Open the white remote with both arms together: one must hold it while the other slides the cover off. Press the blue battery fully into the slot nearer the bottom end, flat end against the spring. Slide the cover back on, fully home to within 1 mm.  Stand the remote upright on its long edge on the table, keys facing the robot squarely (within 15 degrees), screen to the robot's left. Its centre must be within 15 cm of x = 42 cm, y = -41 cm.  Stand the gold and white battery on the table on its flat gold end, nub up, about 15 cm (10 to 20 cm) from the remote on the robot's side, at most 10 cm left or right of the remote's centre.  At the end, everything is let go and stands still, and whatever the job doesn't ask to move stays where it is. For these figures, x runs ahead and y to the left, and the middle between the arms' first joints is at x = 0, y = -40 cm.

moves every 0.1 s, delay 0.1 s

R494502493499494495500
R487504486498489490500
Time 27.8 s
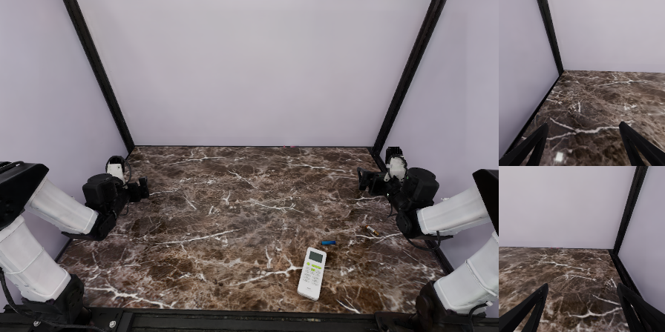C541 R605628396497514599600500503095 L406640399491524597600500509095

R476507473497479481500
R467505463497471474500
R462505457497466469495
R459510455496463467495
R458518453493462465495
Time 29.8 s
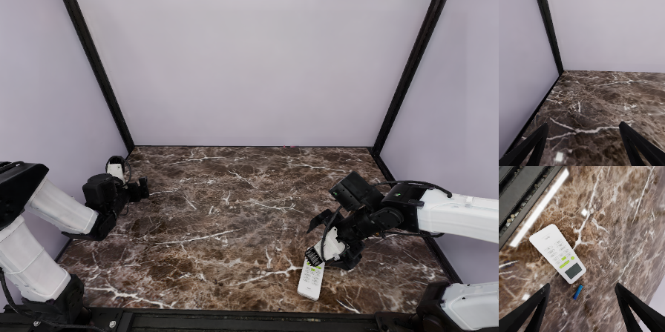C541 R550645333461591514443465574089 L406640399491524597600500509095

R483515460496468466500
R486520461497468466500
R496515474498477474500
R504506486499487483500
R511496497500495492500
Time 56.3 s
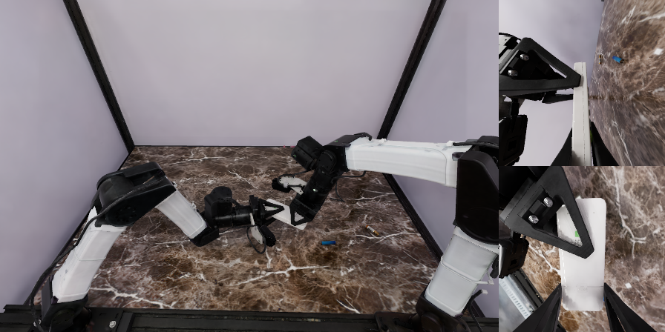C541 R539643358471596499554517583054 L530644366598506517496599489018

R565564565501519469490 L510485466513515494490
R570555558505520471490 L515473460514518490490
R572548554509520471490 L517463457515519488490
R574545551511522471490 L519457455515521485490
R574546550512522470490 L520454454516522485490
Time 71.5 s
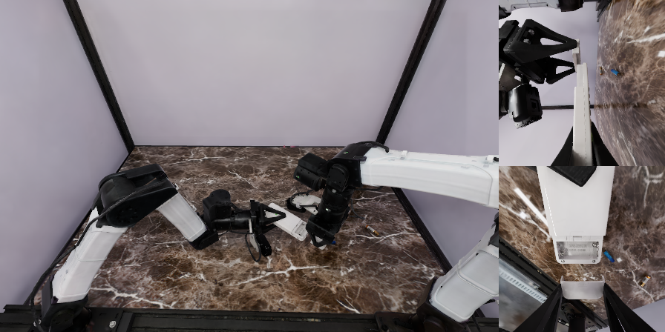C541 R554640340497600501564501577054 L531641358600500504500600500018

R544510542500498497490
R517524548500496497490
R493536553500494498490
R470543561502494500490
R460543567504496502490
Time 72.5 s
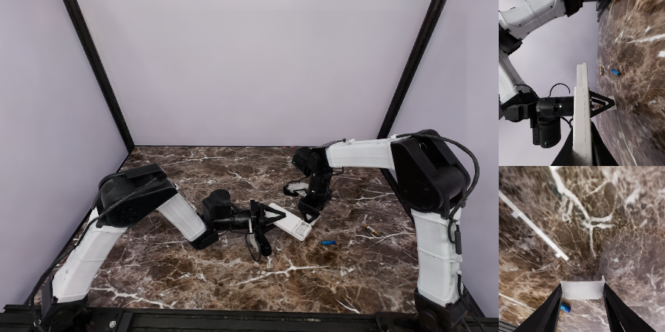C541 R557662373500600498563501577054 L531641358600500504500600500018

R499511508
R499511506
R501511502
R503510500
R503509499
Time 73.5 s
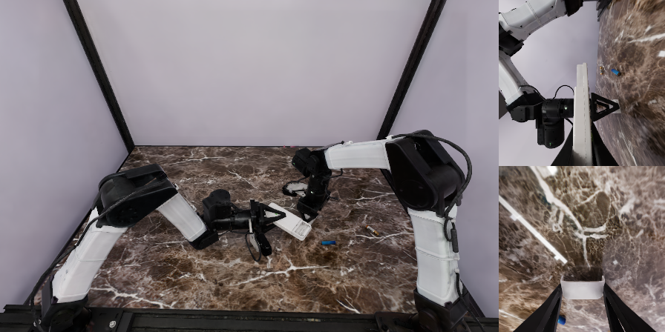C541 R556665376499600501563500578054 L531641358600500504500600500018

hold
hold
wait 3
R501500500500500500531
R501500500500500500531
R501500500500500500529
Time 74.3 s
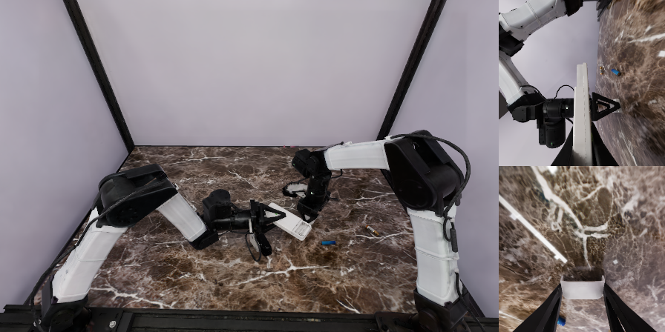C541 R557666375499600500563500578068 L531641358600500504500600500018

R499498501
R496497501
R496497501
R496497501
R496484501
R497470501
R500463497502497504500
R503457493504494507500
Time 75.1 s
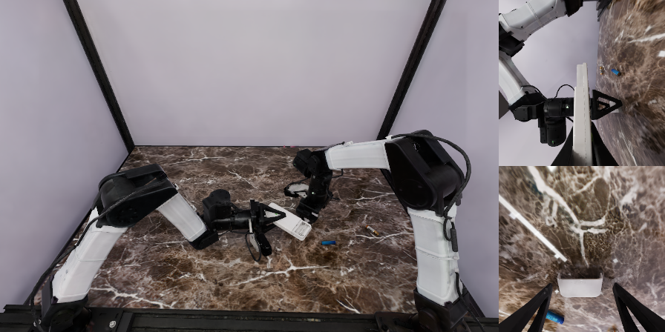C541 R558665376500600500563500577083 L531641358600500504500600500018

R511463481506486515500
R519473470507480521500
R524486463508474526500
R520492467511470530500
R513493472514467533500
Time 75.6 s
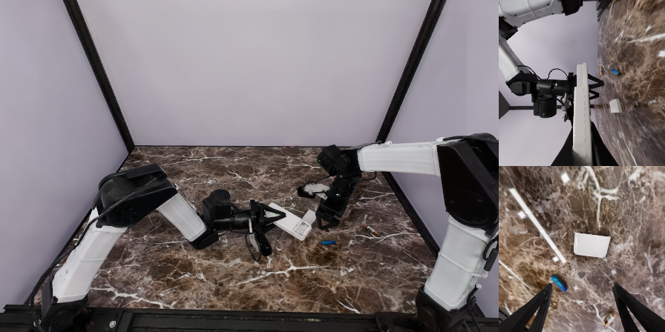C541 R567656365484599503550505586083 L531641358600500504500600500018

R509493473515465535500
R507500473516464535460
R505506472516463536460
R498504480513471528472
R491498490511479520500
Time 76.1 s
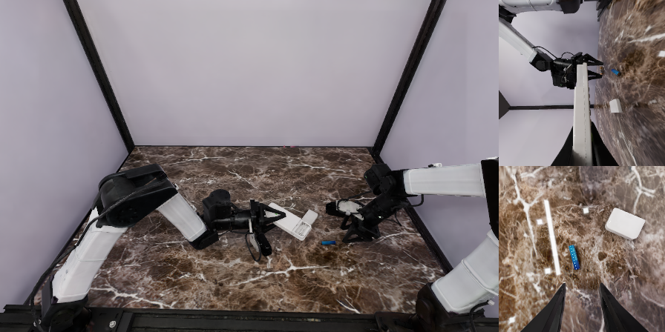C541 R577659352451587503518507598044 L531641358600500504500600500018

R485493498508487513500
R486494498505492510500
R489496497501496507500
R490497496500497506500
R492498495499498505500
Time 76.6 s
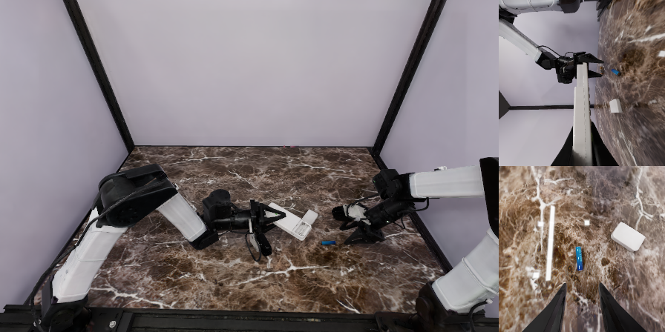C541 R575659352441581504504498600043 L531641358600500504500600500018

R494499495498499504500
R496500496
R498500498
hold
hold
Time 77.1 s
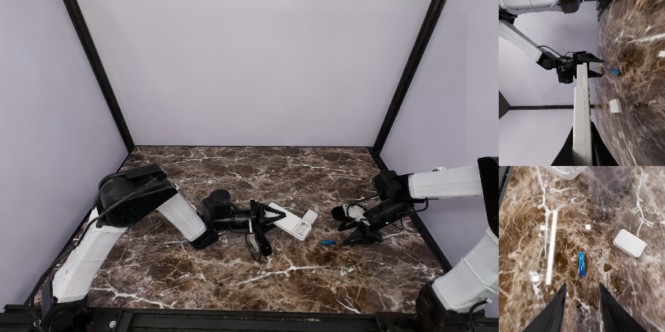C541 R574658351438578502503499600043 L531641358600500504500600500018

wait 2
R496510501500497499500
R491519501500493499500
R490520501500493499500
R492515503502495499500
R496507506504498499500
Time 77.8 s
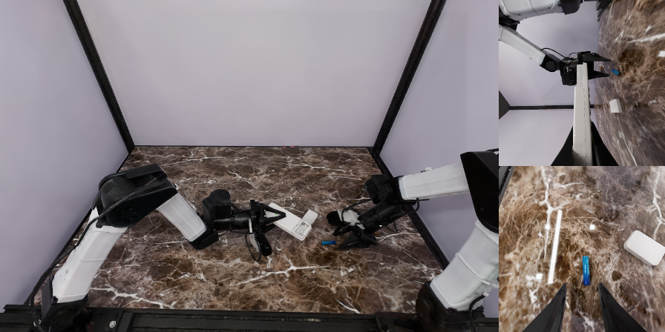C541 R571663350438578496498503600043 L531641358600500504500600500018

R498504505504500499500
R499505503502500499495
R499506501501501499495
R499505501500501499492
R499505501500501499495
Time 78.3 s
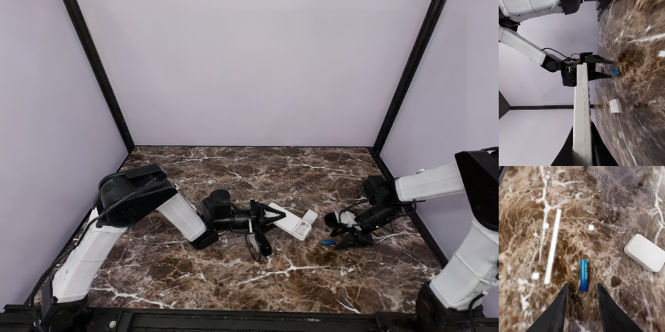C541 R569665351437578498496499600038 L531641358600500504500600500018

R500504501
R500504501
R501503501
R501503500
R501502500
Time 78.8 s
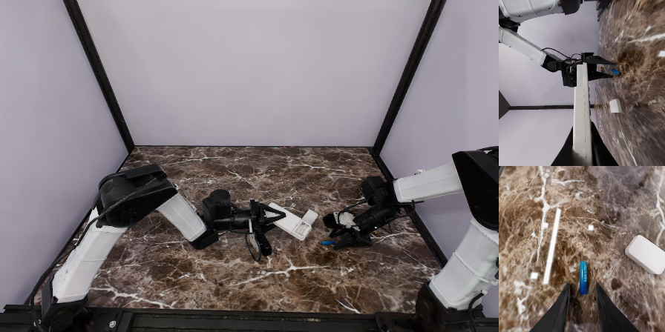C541 R569665351437578498495499600034 L531641358600500504500600500018

R502502500
R502502500
R502502500
R501501500
hold
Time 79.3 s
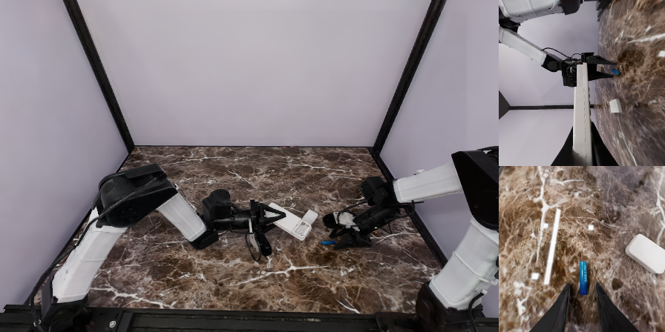C541 R569666351437578498496500600034 L531641358600500504500600500018

hold
hold
R501501500500500499466
R501501500501500499466
R501500500501500499480
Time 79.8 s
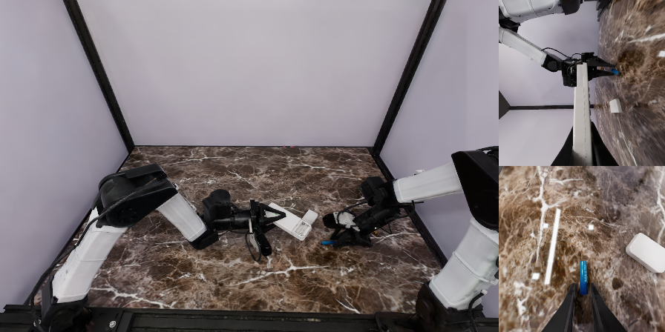C541 R569666351438578498497500600014 L531641358600500504500600500018

R501500500500500500492
R501500500500500500492
R501500500500500500492
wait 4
R503486500501498499492
R505473500501497499492
R498452500502489496492
R489432503505480494492
R475423502507469492492
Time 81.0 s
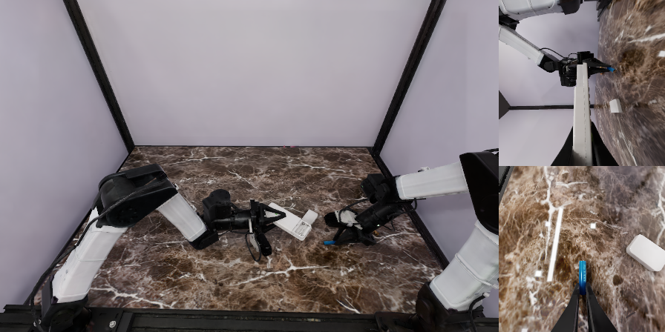C541 R569660351440580496493500600009 L531641358600500504500600500018

R466425492505461489492
R463432482502458486492
R466437479501457483492
R468470479500457481492
R469498479500457480492
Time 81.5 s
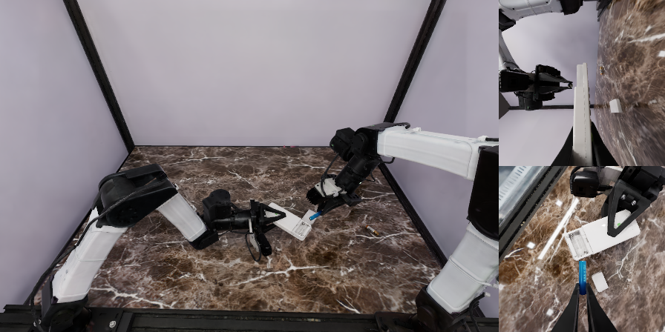C541 R553633355456588483448491585009 L531641358600500504500600500018

R484512481498469485492
R497510488498481490492
R506498496500492496492
R507490501501496499492
R504490502
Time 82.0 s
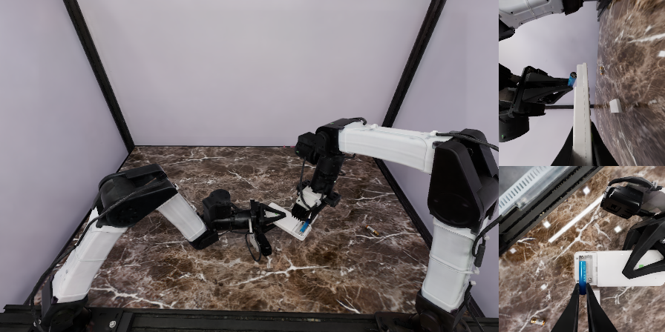C541 R546637350477593470424502565009 L531641358600500504500600500018

R503489502
R502491502
R502495501
R501498499
hold
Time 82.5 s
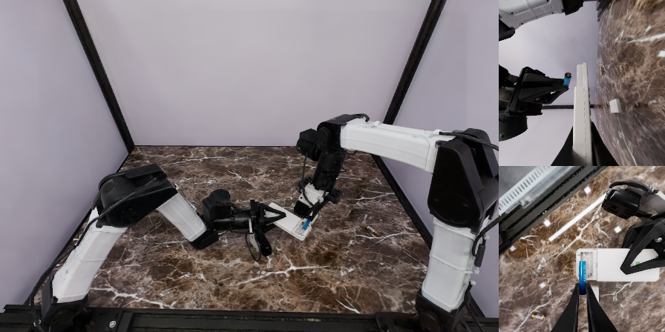C541 R547634350478593470422502563009 L531641358600500504500600500018

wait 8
R498505502502500501492
R497511503503500502492
R496513503503500502492
R497516500
R498513497
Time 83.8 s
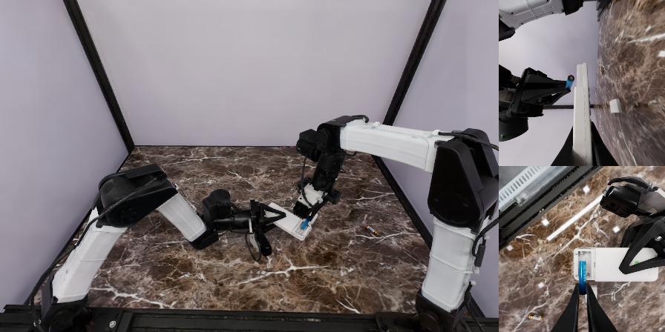C541 R546636351477593471422500563009 L531641358600500504500600500018

R499512496
R499509495
R499508494
R498506493
R498505491
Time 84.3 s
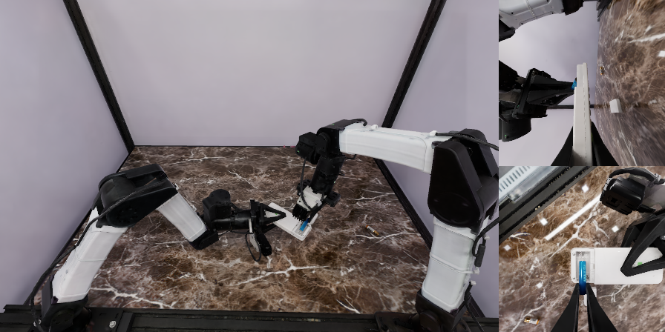C541 R546638352476593473422498563009 L531641358600500504500600500018

R498504491
R498504491
R499504492
R499504493
R500504493
R500504493
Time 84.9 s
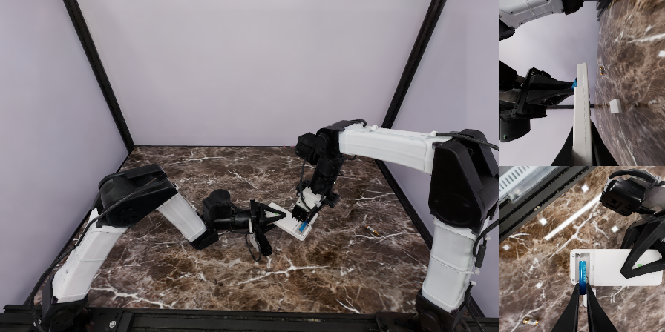C541 R545638351476593473422498563009 L531641358600500504500600500018

R499503494
R499502496
R499501499
hold
hold
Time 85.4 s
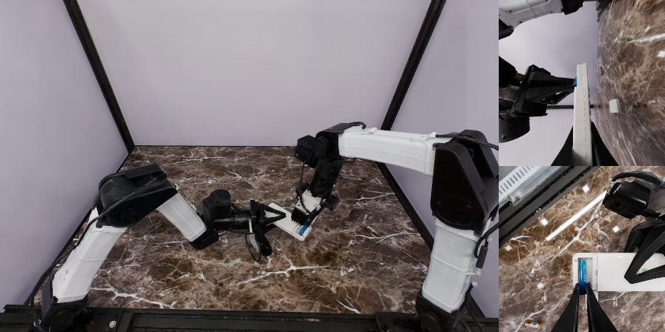C541 R545639350476593472422499563009 L531641358600501504499600500018

hold
R500500500499500501514
R500500500499500501512
R500500500500500501510
hold
hold
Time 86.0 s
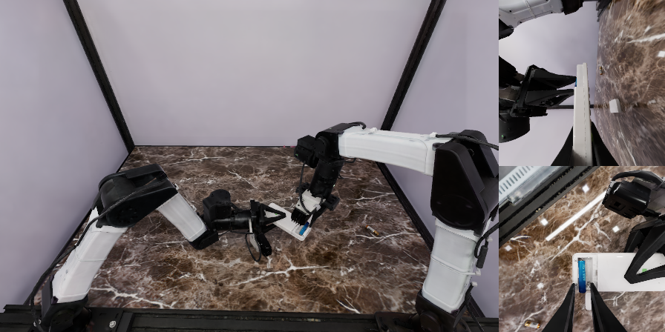C541 R545639350476593472422499563020 L531641358600501504499600500018

hold
R500498500499500500511
R499497500499500500511
R499496500500500500513
R499494500500500500506
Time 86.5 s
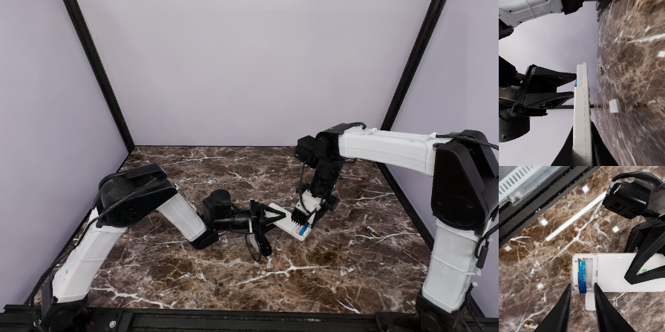C541 R545639350476593472422499563031 L531641358600501504499600500018

R499490501500500500509
R499486501500500500506
R499482502500500500509
R498480502500500500506
R499485501504500496500
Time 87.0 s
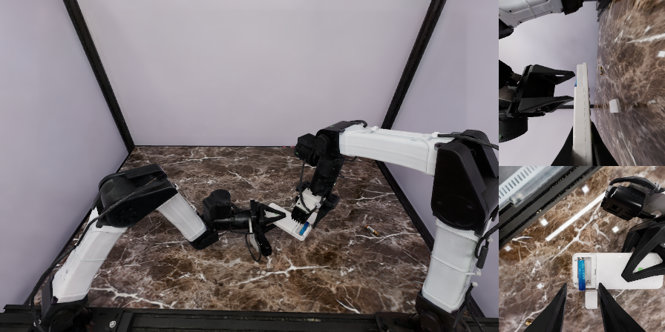C541 R545637350476593472422499563043 L531641358600501504499600500018

R500491500509501493500
R501496500517502486493
R503499501524502481493
R505503504525503480492
R507506508522504482500
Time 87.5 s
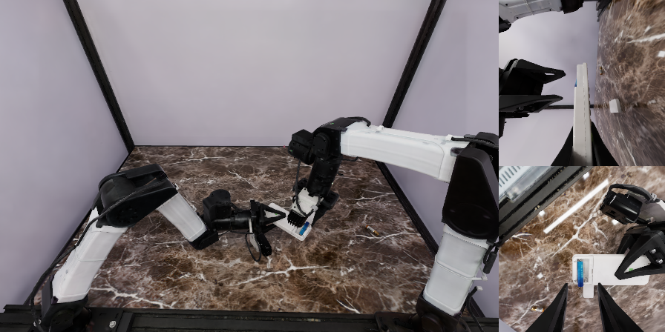C541 R543634348484598484421497561039 L531641358600501504499600500018

R508506513516505487500
R507504514511505491500
R506502511508504494500
R504501508506503496500
R502501507505502497500
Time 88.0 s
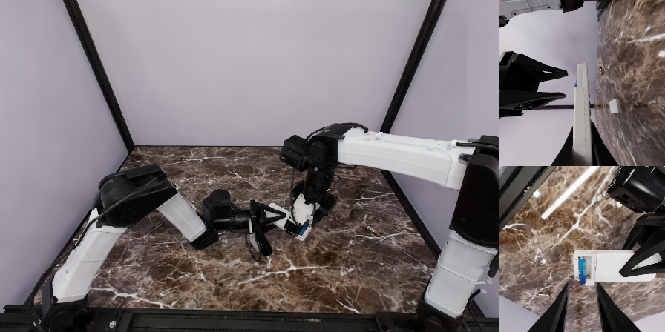C541 R544635349496600497423498563037 L531641358600500504500600500018

R502501505504501497500
R501501504503500497500
R501501502
hold
hold
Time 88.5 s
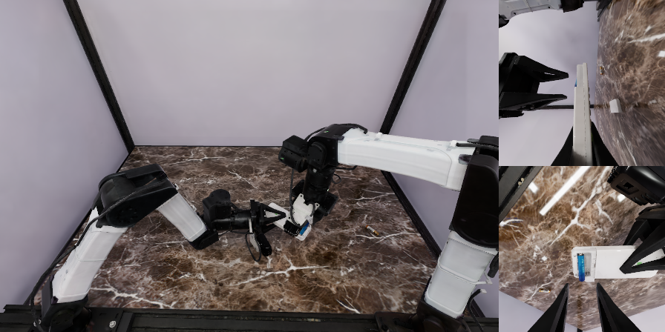C541 R545635350499600501423498564037 L531641358600500504500600500018

hold
hold
R499502500499500500463
R499502499499499500463
R499504500500499500479
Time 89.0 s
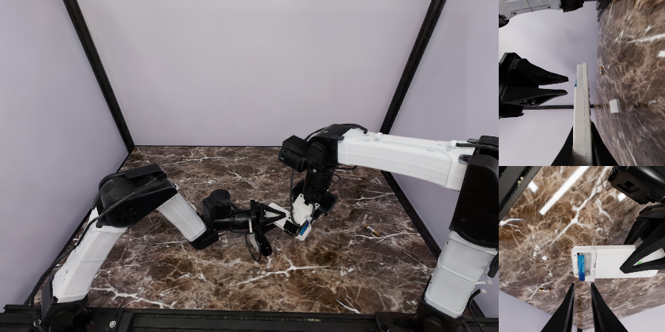C541 R545635350499600501423498564011 L531641358600500504500600500018

R499506500
R500508500
R500509499
R501508499
R501506499
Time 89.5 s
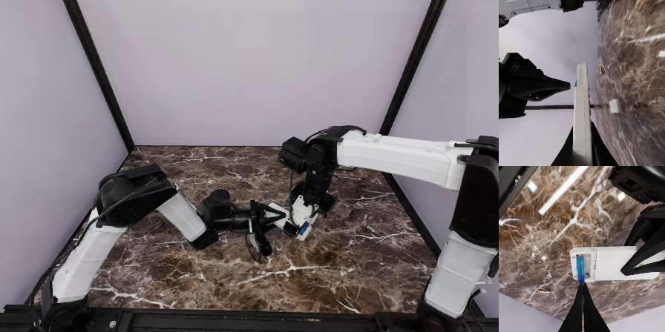C541 R545636350498600502423498564000 L531641358600500504500600500018

R501505499
R501505499
R501504499
R501503499
R501503499
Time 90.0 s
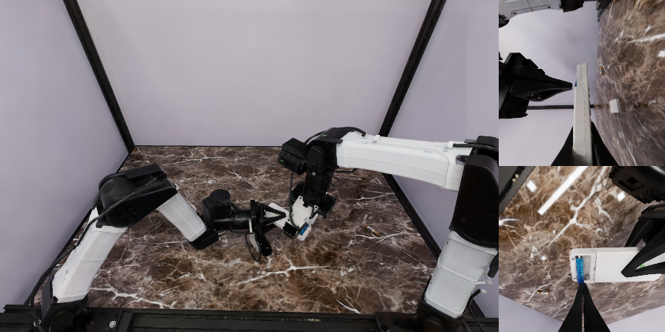C541 R545637350498600502423498564000 L531641358600500504500600500018

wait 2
R501502499
R501503499
R500505499
R499505500
R499505500
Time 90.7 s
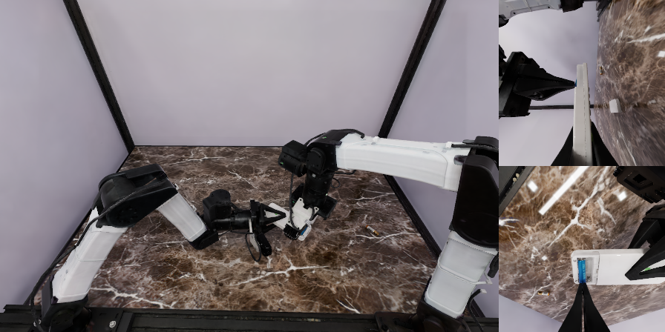C541 R545638350499600501423498564000 L531641358600501504499600500018

R499506500
R499507499 L500498500
R499508498 L500497500
R499509497 L500496500
R498510497 L500495500
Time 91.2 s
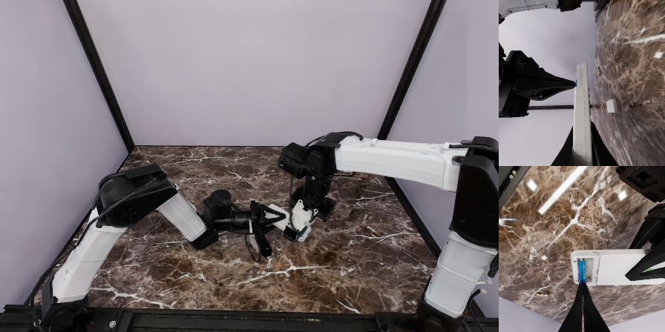C541 R545640350499600502423498564000 L531643358600503504497600498018

R498510496 L500493500502500497490
R497510495 L500491501502500497490
R498508495 L500490501502500496490
R498506496 L500490500502500496490
R499504498 L500491499502501497490
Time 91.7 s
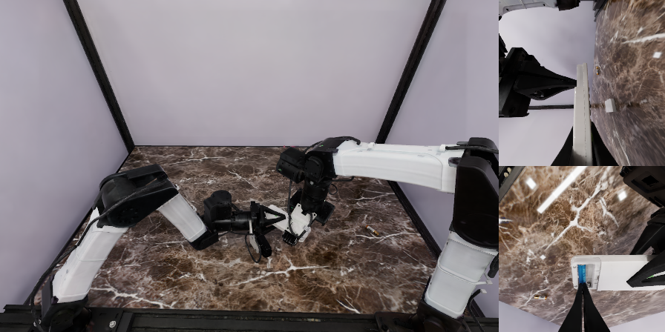C541 R545642349499600503422498562000 L531643358600503504497600498018

R500504498 L500492499502501497490
R500504497 L500492500502500497490
R501504497 L500492499502500497490
R501504497 L500493499
R501503497 L500494500
R501503497 L500494500
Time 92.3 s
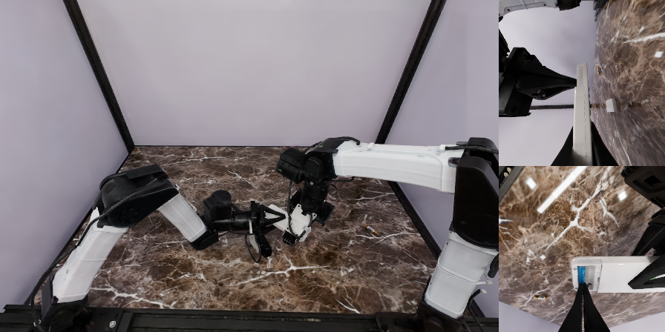C541 R545642349499600503422498562000 L531643358600503505498600499018

R500502498 L500493500
R500502498 L500493500
R500501498 L500493500
R500501498 L500493500
R500501498 L500493500
R500501498 L500493500
R500501498 L500493500
R500501498 L500493500
R499501498 L500493500
R500501498 L500493500
R500504498 L500493500
R499506498 L500493501
R499506498 L500493500
